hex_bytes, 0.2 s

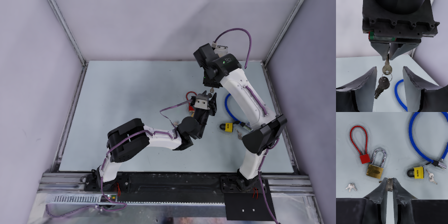R 192 694 551, 26 76 60, 95 -10 -29, 6. L 172 695 497, 32 -30 90, 89 -22 -39, 37. Camera 966, 0 86 51, 100 0 0

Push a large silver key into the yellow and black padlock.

8008008007EF80D809FFF8008008008058017FB930
